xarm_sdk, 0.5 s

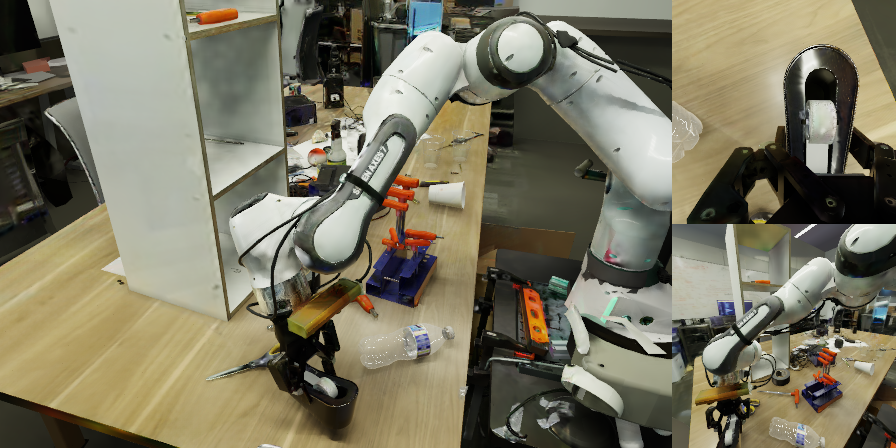R 480 372 73, -38 13 -91, 33 95 0, 58. Camera 258 896 726, 29 -82 -50, -94 -34 0
arm.set_servo_cartesian([479.7, 372.5, 73.2, -180.0, -23.8, 160.9])
arm.set_gripper_position(596)

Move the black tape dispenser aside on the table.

arm.set_servo_cartesian([475.2, 381.7, 49.2, -179.8, -24.3, 160.8])
arm.set_gripper_position(185)
